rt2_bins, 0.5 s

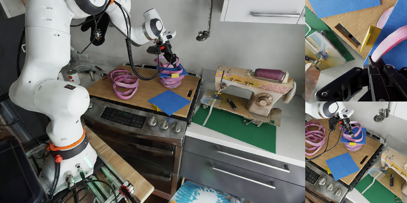R 715 35 237, 28 -36 -89, 40 89 -23, 7. Camera -78 -518 646, 59 56 -59, 68 -73 -2

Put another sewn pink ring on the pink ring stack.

0 130 124 127 128 128 125 254
